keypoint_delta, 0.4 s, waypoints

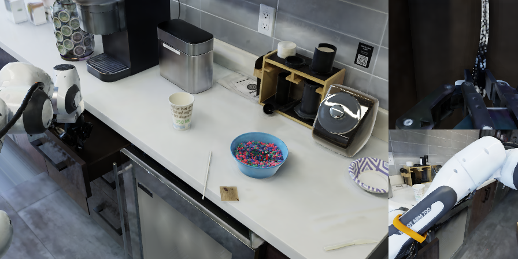R -436 1020 1293, -1 100 1, 73 0 69, 20. Camera 884, 0 59 81, 100 0 0

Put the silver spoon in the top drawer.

R501495502515500514486500486
